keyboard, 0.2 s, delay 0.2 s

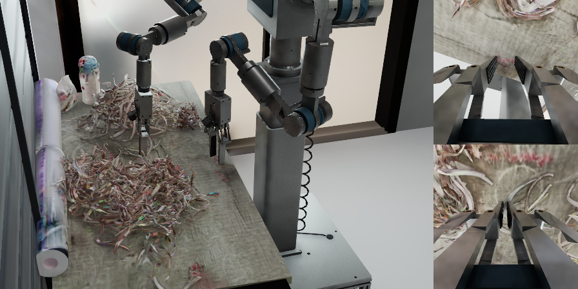R -244 1066 1717, -6 99 -9, -31 7 95, 6. L 2 1026 1629, -1 100 0, -59 0 81, 36. Base. Camera 1109, 0 52 86, 100 0 0

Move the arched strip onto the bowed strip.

R> x6
